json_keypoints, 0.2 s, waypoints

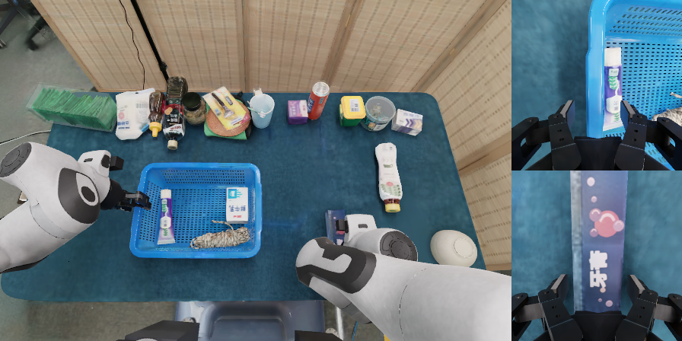R 317 -256 27, 7 3 -100, 7 -100 -2, 68. L 399 318 112, 2 -24 -97, 7 -97 24, 53. Camera 226 -19 850, 38 2 -93, 6 -100 0
{"right": {"points": [308.6, -259.5, 147.2, 314.1, -212.4, 28.4, 320.0, -300.6, 26.6]}, "left": {"points": [395.9, 347.0, 228.8, 401.3, 283.1, 121.0, 396.3, 353.6, 103.6]}}

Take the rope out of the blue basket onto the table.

{"right": {"points": [306.7, -258.5, 149.1, 312.4, -210.7, 30.7, 317.7, -298.9, 28.3]}, "left": {"points": [395.1, 348.4, 226.7, 400.4, 284.0, 119.1, 394.6, 355.1, 101.4]}}
